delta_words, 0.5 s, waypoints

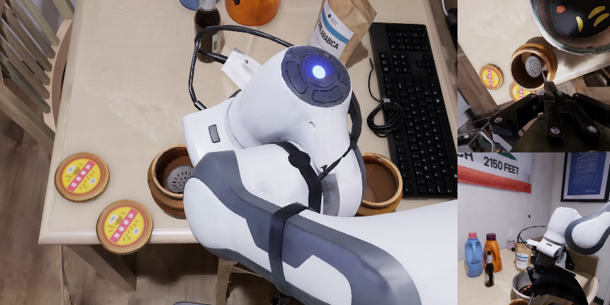R 2 660 287, -27 95 15, 84 31 -45, 3. Camera 853, 4 90 43, 100 -4 0

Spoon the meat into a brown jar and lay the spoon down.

R right 16 up 104 away 17 tipnear 3 cw 6 tipright 4 close 3
